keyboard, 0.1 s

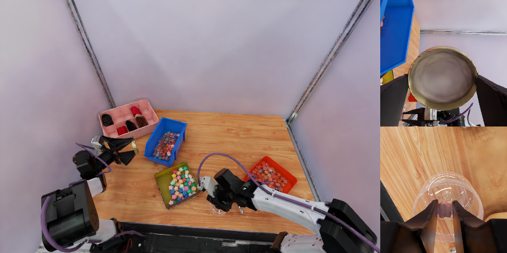R 133 802 253, -43 89 17, 38 0 93, 21. L -241 636 440, 59 1 81, -1 -100 2, 85. Camera 849, 1 75 66, 100 -2 0

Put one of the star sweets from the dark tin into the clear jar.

R> x21 L> x13
